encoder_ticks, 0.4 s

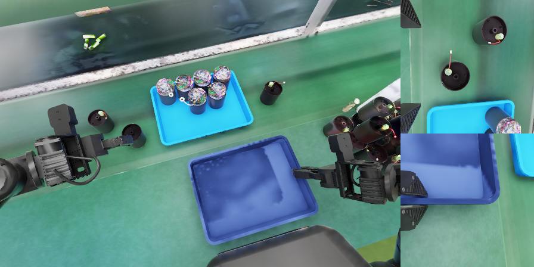R joints -47 -119 91 -148 -106 13 -21, 226 -332 62, 35 20 -92, -1 -98 -22, 16. L joints 55 104 55 -118 148 38 51, 449 259 178, 34 -13 -93, 0 -99 14, 108. Camera 170 51 792, 37 -11 -92, -27 -96 0
1518,698,3082,360,837,2200,1812,16,2678,3233,2670,705,3729,2477,2632,108

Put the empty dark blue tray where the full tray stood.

1552,989,3083,266,815,2062,1462,0,2678,3233,2670,705,3729,2477,2632,108
